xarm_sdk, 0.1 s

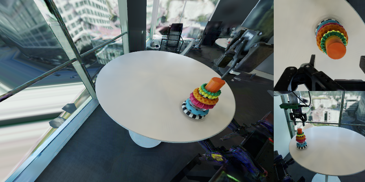R 418 111 223, 1 0 -100, -55 83 0, 80. Camera 346 470 378, 60 -34 -72, -48 -88 1
arm.set_servo_cartesian([417.5, 111.3, 223.1, -179.8, 0.4, -146.4])
arm.set_gripper_position(770)

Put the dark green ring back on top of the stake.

arm.set_servo_cartesian([412.1, 109.4, 240.8, -180.0, -0.2, -146.5])
arm.set_gripper_position(780)
